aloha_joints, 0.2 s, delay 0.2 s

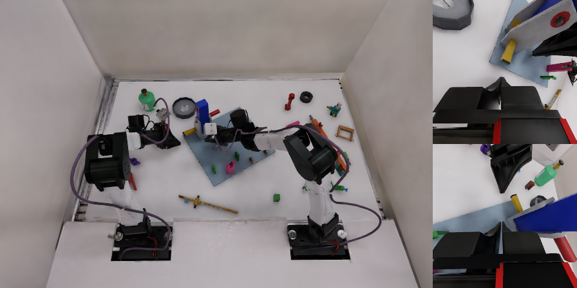R joints 36 119 69 18 -42 -47, 364 85 61, 10 92 -39, 93 6 37, 2. L joints 5 106 51 3 52 12, 375 209 33, 44 -76 -49, -57 -65 50, 2. Camera -169 41 950, 50 1 -87, -1 -100 -1
[0.092, 1.857, 0.883, 0.044, 0.915, 0.204, 0.02, 0.636, 2.085, 1.210, 0.315, -0.737, -0.827, 0.02]

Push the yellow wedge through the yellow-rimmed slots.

[0.073, 1.864, 0.936, 0.115, 0.942, 0.181, 0.03, 0.636, 2.085, 1.210, 0.315, -0.737, -0.827, 0.02]
